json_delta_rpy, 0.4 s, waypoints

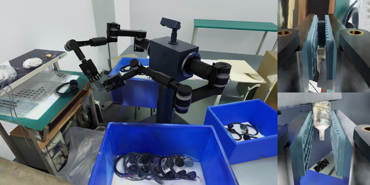R 492 -229 102, -27 43 -87, 61 -62 -49, 15. L 508 -200 89, 70 -52 -49, 39 -30 87, 6. Camera 852 823 775, -47 -68 -56, -83 56 0

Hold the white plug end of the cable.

{"right": {"position": {"x": 0.0, "y": -0.7, "z": -0.2}, "rotation": {"roll": 0.3, "pitch": -0.1, "yaw": -0.2}, "grip": 0.00}, "left": {"position": {"x": -0.5, "y": -3.3, "z": -0.2}, "rotation": {"roll": 0.0, "pitch": 0.0, "yaw": -0.4}, "grip": 0.00}}
